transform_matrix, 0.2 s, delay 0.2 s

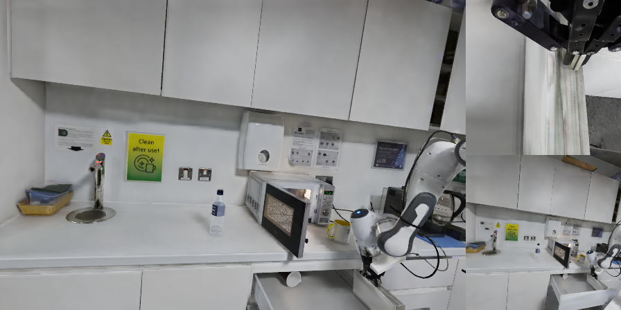R 329 -78 -72, -16 -41 -90, -27 -86 44, 0. Camera -115 962 509, 86 -50 -11, -49 -87 11
matrix: 0.950 -0.269 -0.156 0.329 -0.310 -0.858 -0.410 -0.078 -0.023 0.438 -0.899 -0.072; gripper: 0.000

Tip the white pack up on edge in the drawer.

matrix: 0.957 -0.273 -0.096 0.333 -0.289 -0.905 -0.312 -0.074 -0.001 0.327 -0.945 -0.065; gripper: 0.040
